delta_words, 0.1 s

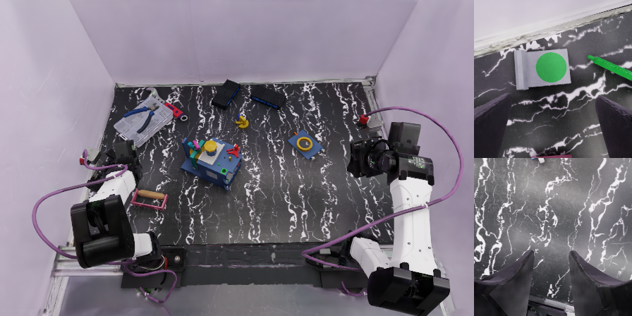R 342 756 408, -18 77 62, 96 1 26, 37. L -446 884 418, -81 55 19, 26 5 96, 86. Camera 962, -1 87 50, 100 1 0

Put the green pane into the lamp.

R right 0 tipaway 0 open 1 L left 12 down 15 near 7 tipaway 2 ccw 4 tipleft 2 open 1
